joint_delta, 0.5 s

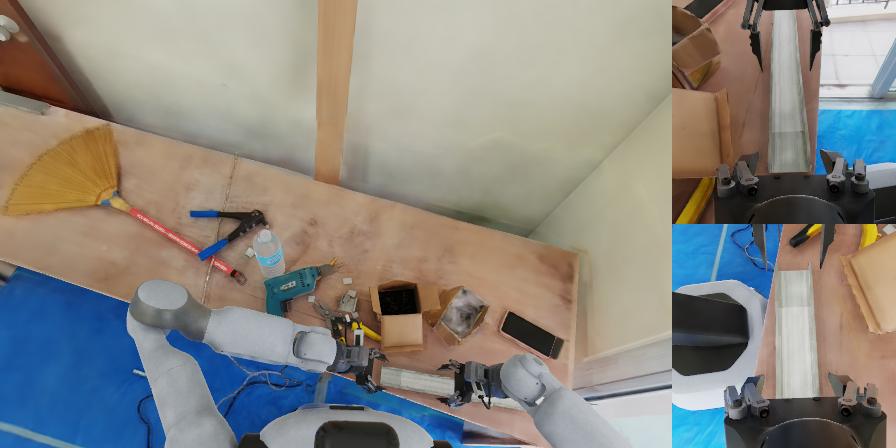R joints -149 14 83 128 17 -17 -52, 204 -269 45, 6 42 -91, 99 -13 0, 73. L joints -15 -56 85 -122 -59 30 -1, 224 -123 52, -8 -64 -76, -99 13 0, 71. Camera 64 30 1242, 46 0 -89, 3 -100 2

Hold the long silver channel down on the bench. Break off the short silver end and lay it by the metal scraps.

R498481480492506498528499 L475466542516473468472499
